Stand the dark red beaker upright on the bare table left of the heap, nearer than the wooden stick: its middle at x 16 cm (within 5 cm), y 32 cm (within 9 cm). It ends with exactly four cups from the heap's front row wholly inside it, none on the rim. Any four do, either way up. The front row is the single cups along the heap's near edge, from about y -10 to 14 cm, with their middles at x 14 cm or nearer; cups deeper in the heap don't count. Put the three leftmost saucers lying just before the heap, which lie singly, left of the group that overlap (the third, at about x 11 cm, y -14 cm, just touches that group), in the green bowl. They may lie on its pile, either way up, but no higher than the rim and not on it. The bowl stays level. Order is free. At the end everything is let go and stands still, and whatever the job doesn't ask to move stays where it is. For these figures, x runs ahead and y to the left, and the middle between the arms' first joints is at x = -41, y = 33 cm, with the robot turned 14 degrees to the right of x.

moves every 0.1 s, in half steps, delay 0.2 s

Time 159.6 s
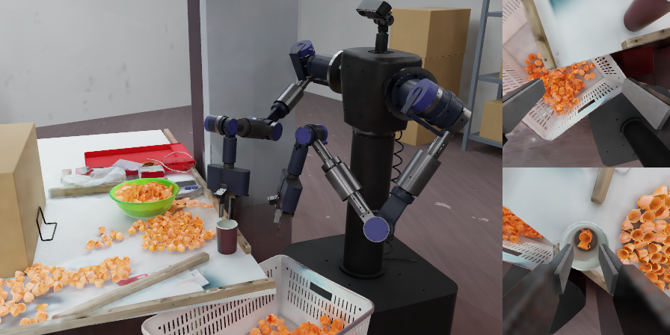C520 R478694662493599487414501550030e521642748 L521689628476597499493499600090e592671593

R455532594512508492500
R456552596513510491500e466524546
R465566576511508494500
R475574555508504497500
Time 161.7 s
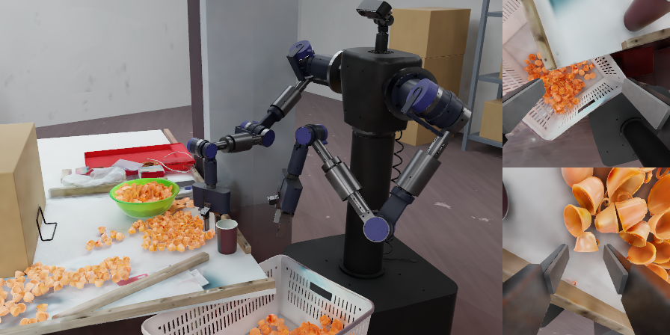C520 R464724691500600499417501556041e514652762 L521689628476597499493499600090e592671593

hold
hold
R502500501500500500495
R501500503500500500495
R501502503500500500494
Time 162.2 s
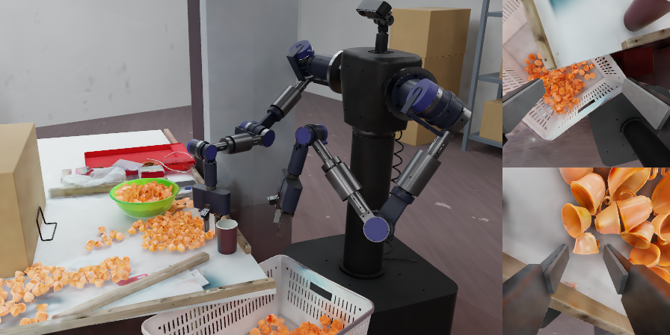C520 R464725691500600499417501555039e514652762 L521689628476597499493499600090e592671593

R500500500500500500494
R500500500500500500494
R500500500500500500494
R500500500500500500494
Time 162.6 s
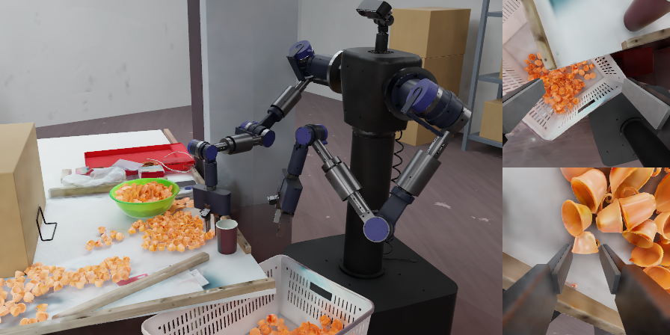C520 R464725691500600499417501555031e514652762 L521689628476597499493499600090e592671593

R500500500500500500494
R500500500500500500495
R504486506500500500495
R508470510500500500507
